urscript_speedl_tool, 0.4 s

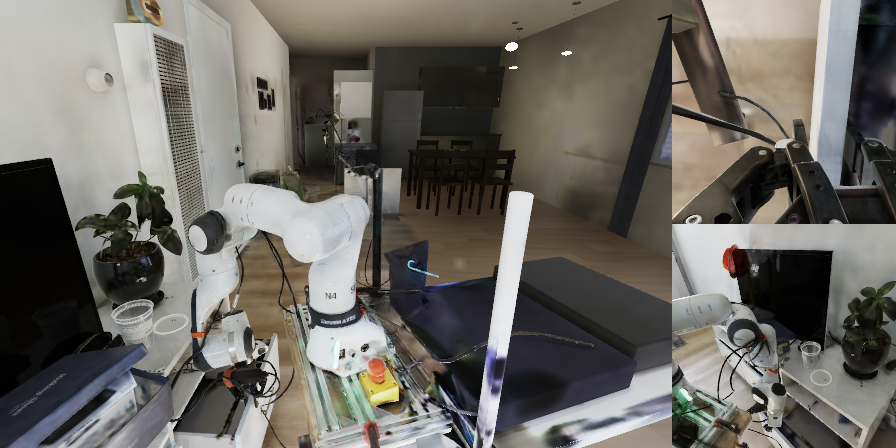R -296 975 890, 13 98 -17, -99 13 1, 30. Camera 1247, 0 33 95, 100 0 0

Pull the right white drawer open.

speedl(in_tool([-0.001, -0.021, 0.003, 0.07, 0.00, 0.00]), a=5)
rq_move(168)
